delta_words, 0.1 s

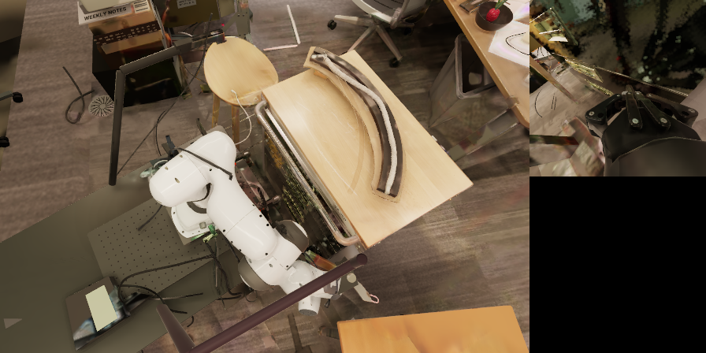R 240 1426 267, 21 47 86, 88 30 -37, 0. Camera 1685, 0 92 40, 100 0 0

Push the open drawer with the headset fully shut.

R right 18 away 7 tipaway 1 cw 2 tipright 1
